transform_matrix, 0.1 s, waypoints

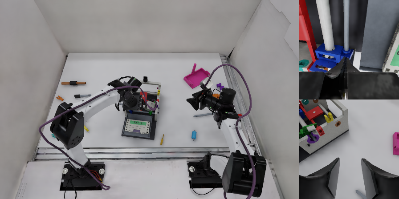R 316 -230 178, 69 67 -28, 69 -72 -1, 38. L 296 75 102, 13 -28 -95, -98 12 -17, 0. Camera -170 -14 946, 53 -1 -85, -1 -100 0
right matrix: 0.206 0.692 0.692 0.316 0.189 -0.722 0.666 -0.230 0.960 -0.006 -0.279 0.178; gripper: 0.038
left matrix: -0.165 -0.978 0.126 0.296 -0.952 0.125 -0.280 0.075 0.258 -0.166 -0.952 0.102; gripper: 0.000

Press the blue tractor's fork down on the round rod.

right matrix: 0.279 0.596 0.753 0.344 0.184 -0.803 0.567 -0.261 0.942 -0.020 -0.334 0.169
left matrix: -0.160 -0.980 0.119 0.296 -0.953 0.122 -0.279 0.075 0.259 -0.158 -0.953 0.121
